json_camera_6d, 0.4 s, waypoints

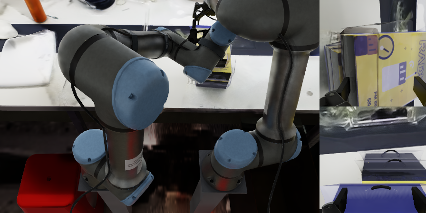R 212 -342 1188, -3 73 69, 100 8 -4, 87. L 198 -222 1079, 5 -3 100, 8 -100 -4, 88. Camera 997, 0 -53 -85
{"right": {"position": [0.212, -0.342, 1.188], "rotation": [0.089, -0.683, 0.725, 0.996, 0.084, -0.044], "gripper": 0.087}, "left": {"position": [0.198, -0.222, 1.079], "rotation": [-0.996, -0.079, 0.044, 0.078, -0.996, -0.038], "gripper": 0.088}}

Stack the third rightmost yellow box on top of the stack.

{"right": {"position": [0.239, -0.335, 1.188], "rotation": [0.091, -0.679, 0.729, 0.995, 0.085, -0.045], "gripper": 0.088}, "left": {"position": [0.224, -0.218, 1.083], "rotation": [-0.995, -0.088, 0.051, 0.087, -0.996, -0.038], "gripper": 0.087}}
